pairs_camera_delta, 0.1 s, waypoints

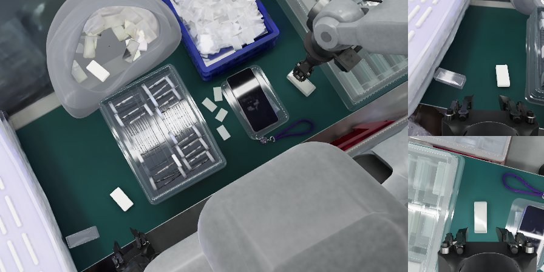R 256 -163 1275, 0 16 99, -71 70 -11, 53. L -194 246 1236, -38 -32 87, 76 -64 10, 47. Camera 1336, 0 -16 -99

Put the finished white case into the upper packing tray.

R: position x=+0 y=+6 z=+39 rotation rx=+0.0 ry=+0.0 rz=-0.2 grip=-1 | L: position x=-15 y=+0 z=+0 rotation rx=-3.9 ry=+3.3 rz=+12.8 grip=-1
